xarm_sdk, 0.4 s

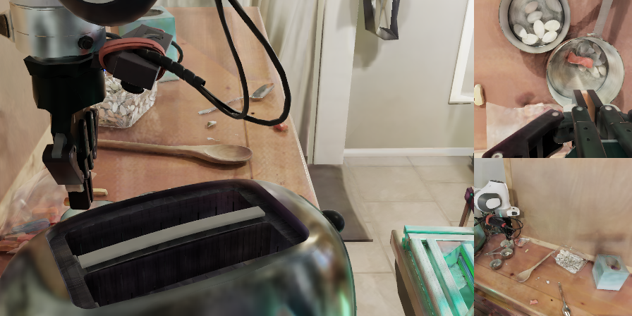R 513 -48 364, -1 2 -100, -1 100 2, 8. Camera 323 518 702, 2 -89 -45, -100 -3 0
arm.set_servo_cartesian([512.5, -48.0, 364.1, 179.1, -0.4, -179.6])
arm.set_gripper_position(79)

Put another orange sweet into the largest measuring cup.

arm.set_servo_cartesian([496.0, -42.7, 330.4, 179.9, -0.3, -180.0])
arm.set_gripper_position(24)
